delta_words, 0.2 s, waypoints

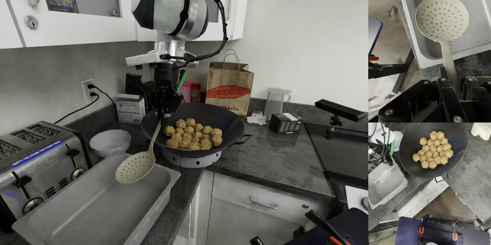R -64 242 478, -10 92 -38, -72 19 66, 18. Camera 492, 0 46 89, 100 -1 0

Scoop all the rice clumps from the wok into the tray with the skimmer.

R right 43 up 49 away 30 tipaway 3 cw 6 tipright 9 close 18
